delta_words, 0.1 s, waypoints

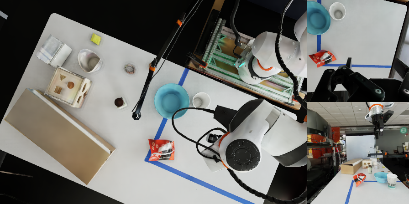R 255 879 -88, 20 98 -1, 94 -20 -28, 88. Camera 1318, 0 100 5, 100 0 0

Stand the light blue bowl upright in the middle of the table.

R left 3 down 8 away 2 close 40
